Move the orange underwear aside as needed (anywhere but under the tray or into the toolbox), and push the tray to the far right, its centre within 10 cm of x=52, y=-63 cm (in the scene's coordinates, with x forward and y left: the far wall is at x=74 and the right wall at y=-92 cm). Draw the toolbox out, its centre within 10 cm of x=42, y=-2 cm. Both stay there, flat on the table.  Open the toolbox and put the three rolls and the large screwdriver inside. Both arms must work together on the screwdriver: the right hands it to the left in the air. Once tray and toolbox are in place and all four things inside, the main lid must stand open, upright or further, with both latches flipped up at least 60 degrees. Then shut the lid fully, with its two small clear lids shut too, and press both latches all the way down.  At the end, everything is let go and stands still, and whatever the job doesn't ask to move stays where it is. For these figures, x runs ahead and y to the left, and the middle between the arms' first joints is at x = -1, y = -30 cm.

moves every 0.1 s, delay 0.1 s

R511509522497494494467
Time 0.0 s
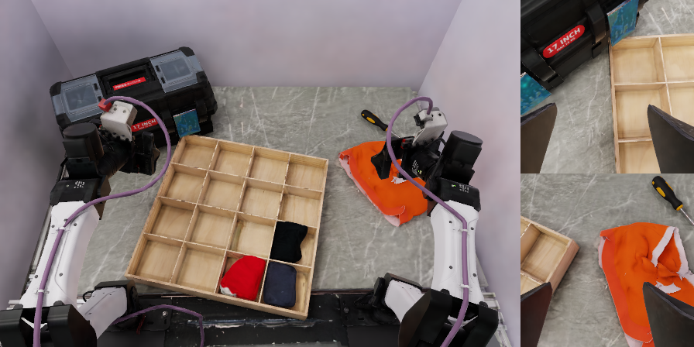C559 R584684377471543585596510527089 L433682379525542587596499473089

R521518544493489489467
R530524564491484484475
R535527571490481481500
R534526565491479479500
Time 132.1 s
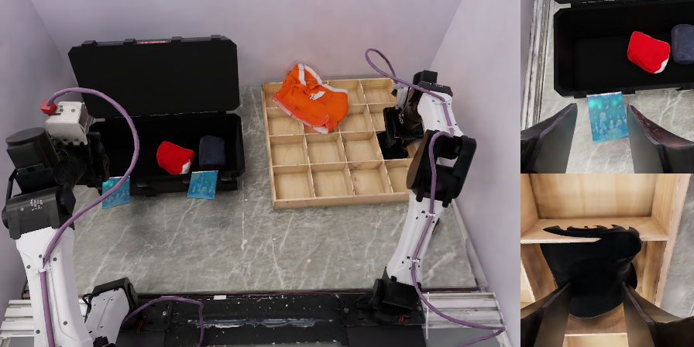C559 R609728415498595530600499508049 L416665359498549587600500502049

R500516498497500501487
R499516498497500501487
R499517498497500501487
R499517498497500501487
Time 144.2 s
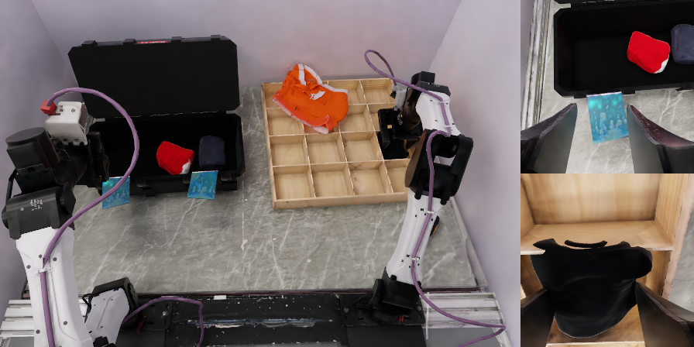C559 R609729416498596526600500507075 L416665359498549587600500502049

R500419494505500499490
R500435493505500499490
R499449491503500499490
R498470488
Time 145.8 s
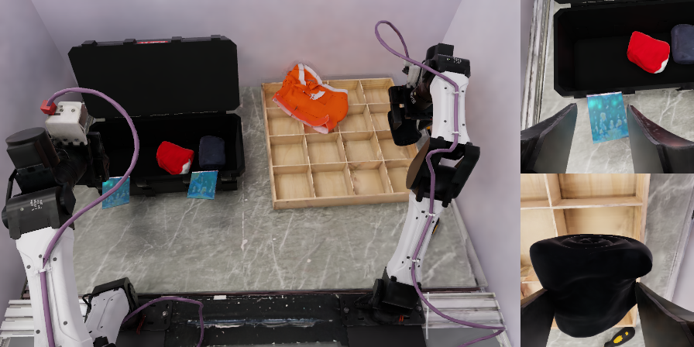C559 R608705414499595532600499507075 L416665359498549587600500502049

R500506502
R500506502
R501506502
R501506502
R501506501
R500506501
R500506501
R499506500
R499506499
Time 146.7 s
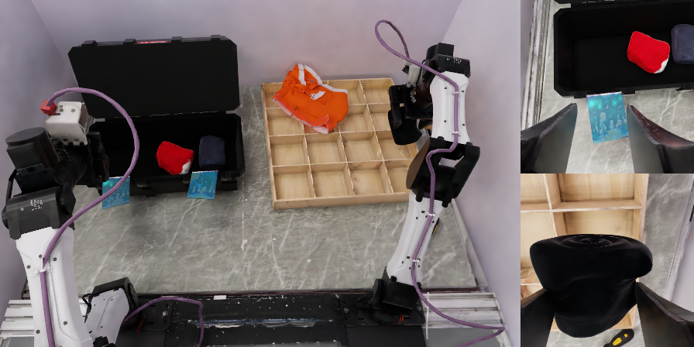C559 R609705415500595533600498507075 L416665359498549587600500502049

R500506499
R475499491499498501504
R450491484500497501500
R428479477502495501500
R416455480509495500500
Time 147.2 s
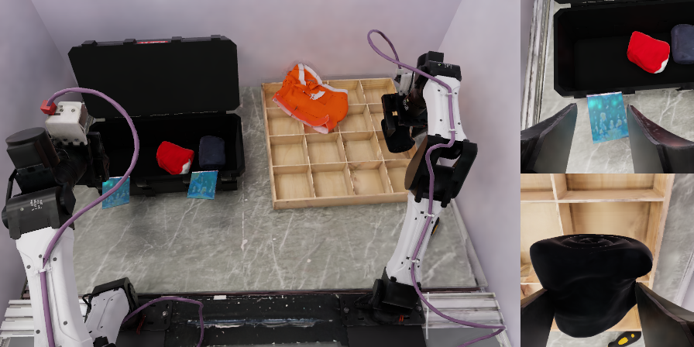C559 R602712411497597524599501510075 L416665359498549587600500502049

R418441484515497500500
R425443483515500501500
R428453480511502501500
R429462478508502501500
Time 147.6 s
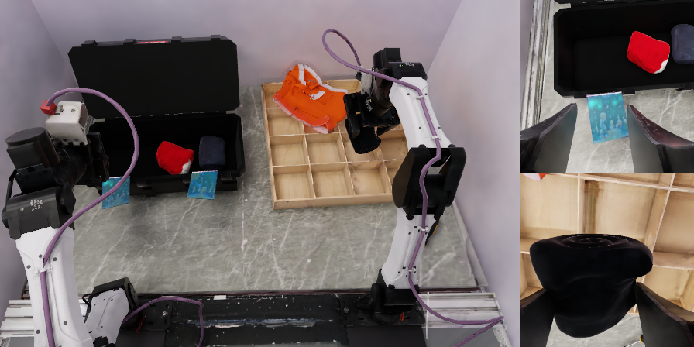C559 R574700404492595532598501521075 L416665359498549587600500502049

R427467478507502501500
R427467476506502501500
R428467478507502501500
R429466481507503501500
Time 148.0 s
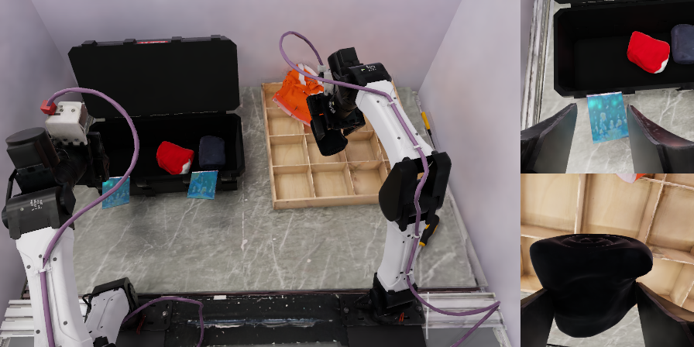C559 R549695398489593534596501528075 L416665359498549587600500502049

R428466489513502504500
R427473495516501506500
R427487501517500507500
R424490510520499508500
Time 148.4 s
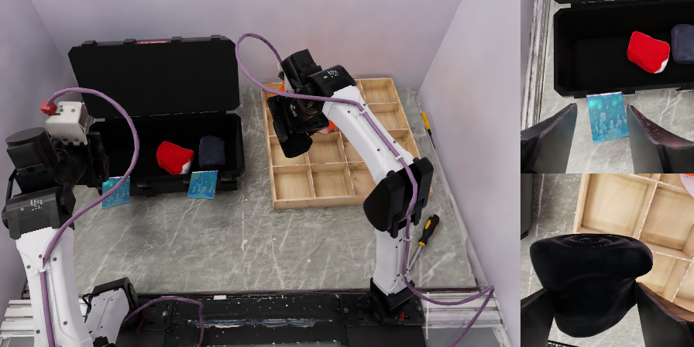C559 R524688393483589542594502534075 L416665359498549587600500502049

R421493517522499510500
R417496522523498510500
R415496524524498511500
R414493525524498512500
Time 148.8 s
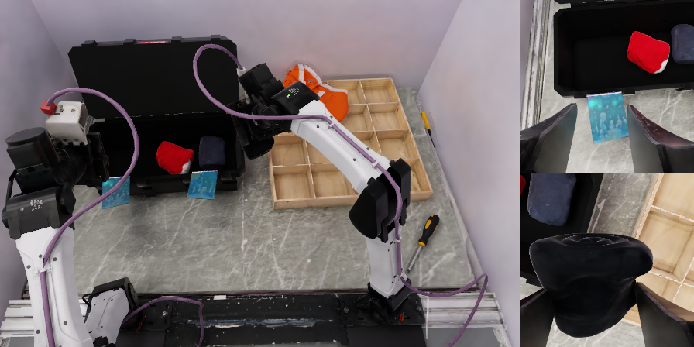C559 R499689393473580554590502543075 L416665359498549587600500502049

R413486526525498513500
R412477527527498515500
R423479526525498515500
R434486524522498513500
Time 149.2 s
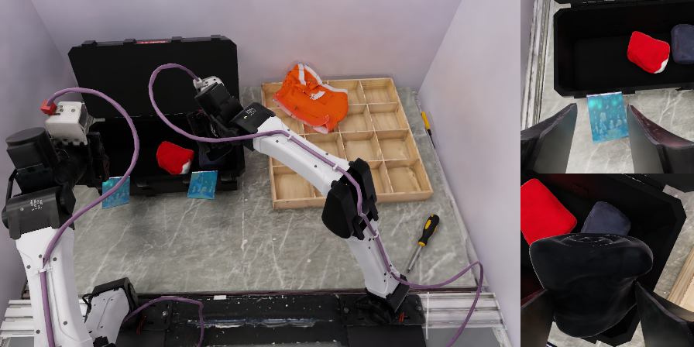C559 R473695396463568563586500551075 L416665359498549587600500502049

R455503523514500508500
R467516523508502505500
R481521520503503502500
R489522517500504501500
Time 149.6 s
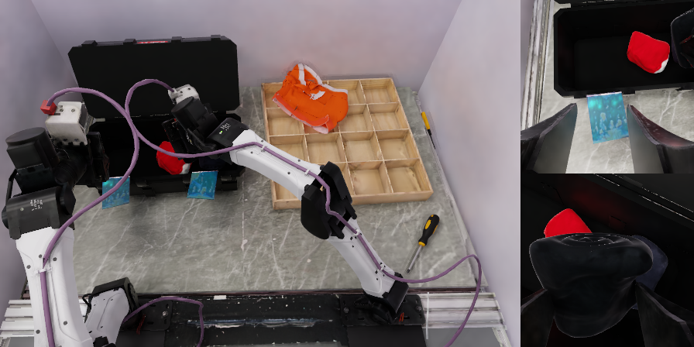C559 R458703399457562566584499554075 L416665359498549587600500502049

R493517513500504501500
R496514511499503502500
R499512509499503502500
R499511509498504502500
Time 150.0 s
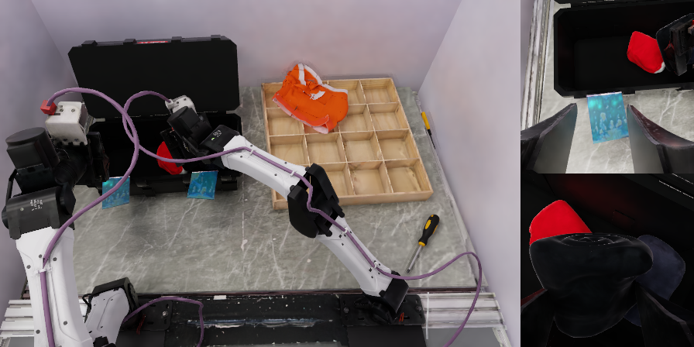C559 R456715400460565564584498554075 L416665359498549587600500502049

R499504509499504503500
R499499509500504503500
R502497507500503503515
R502496507500503503515
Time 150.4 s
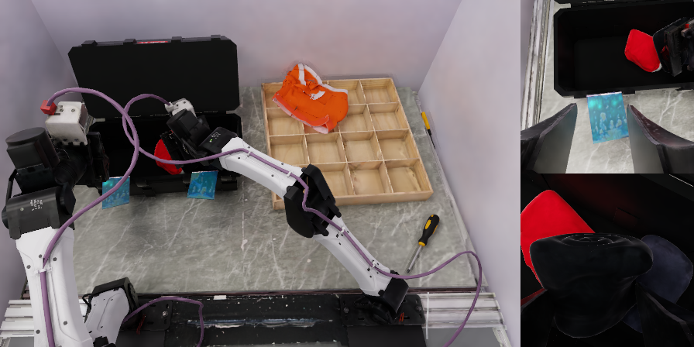C559 R455718401460566564584498554076 L416665359498549587600500502049

R502496507500503503512
R502496507500503502500
R502496506500503502500
R501496505500502502500
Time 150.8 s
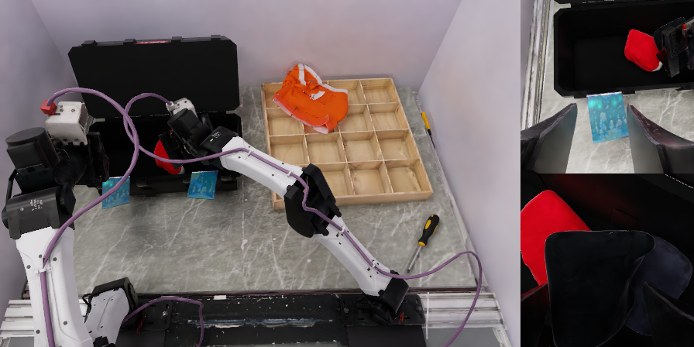C559 R455718402461566564585499553089 L416665359498549587600500502049

R500495502
R499495500
R499495499
hold
